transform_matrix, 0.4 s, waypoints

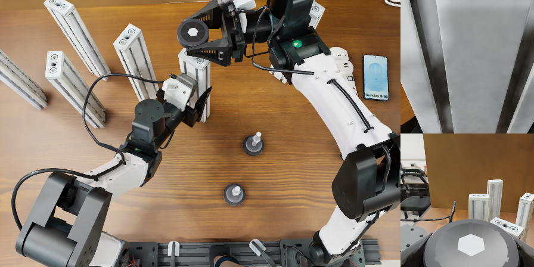R 388 52 379, -14 99 -1, 99 14 -2, 57. L 392 43 178, 80 -57 -19, -59 -81 0, 60. Camera 28 32 911, 31 1 -95, -2 -100 -2
right matrix: 0.015 0.991 -0.136 0.388 0.011 0.135 0.991 0.052 1.000 -0.016 -0.009 0.379; gripper: 0.057
left matrix: 0.156 -0.585 0.796 0.392 -0.116 -0.811 -0.574 0.043 0.981 -0.002 -0.195 0.178; gripper: 0.060

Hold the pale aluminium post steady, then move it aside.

right matrix: 0.028 0.990 -0.135 0.388 0.008 0.135 0.991 0.051 1.000 -0.029 -0.005 0.363; gripper: 0.044
left matrix: 0.167 -0.581 0.796 0.392 -0.115 -0.814 -0.570 0.044 0.979 0.004 -0.203 0.176; gripper: 0.044
